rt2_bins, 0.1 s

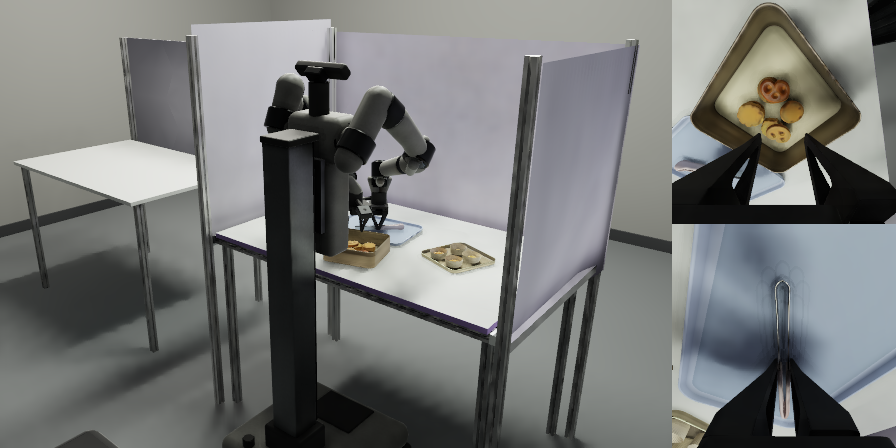R 463 87 22, -1 -1 -100, 79 61 -2, 15. L 233 27 90, 0 0 -100, -86 51 0, 53. Base. Camera -1313 -1148 819, 73 59 -34, 63 -78 0

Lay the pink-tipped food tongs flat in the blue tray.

0 128 128 128 128 127 128 102 128 128 128 128 128 128 102 128 128 128
